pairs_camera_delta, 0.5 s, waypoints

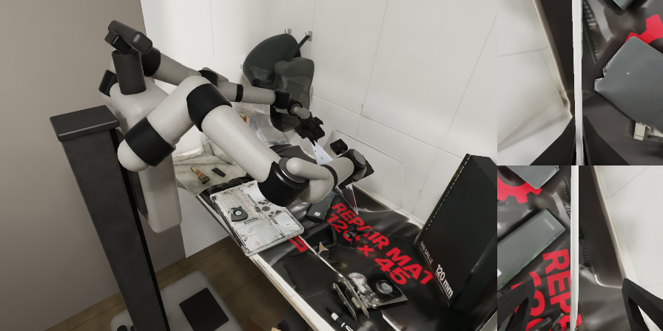R 340 38 1043, 12 26 96, 89 -46 1, 75. L 268 -91 1242, 40 76 51, -89 46 0, 4. Camera 802, 0 -83 -56

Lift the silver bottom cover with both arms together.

R: position x=+0 y=+3 z=+0 rotation rx=-0.6 ry=-0.1 rz=+0.6 | L: position x=+0 y=+0 z=+0 grip=-4
